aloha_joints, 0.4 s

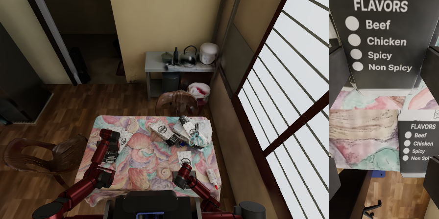R joints 124 -109 42 90 15 -125 -123, 292 -180 72, 3 0 -100, 3 -100 1, 73. L joints -135 -106 97 -50 7 99 -18, 522 353 53, -3 2 -100, 5 -100 -2, 63. Camera -53 -28 1258, 64 -3 -76, -2 -100 2
[-2.350, -1.852, 1.696, -0.881, 0.123, 1.727, -0.320, 0.81, 2.156, -1.906, 0.732, 1.574, 0.254, -2.173, -2.155, 0.93]

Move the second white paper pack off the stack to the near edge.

[-2.382, -1.984, 1.727, -1.007, 0.181, 1.913, -0.402, 0.76, 2.156, -1.906, 0.732, 1.574, 0.254, -2.173, -2.155, 0.92]
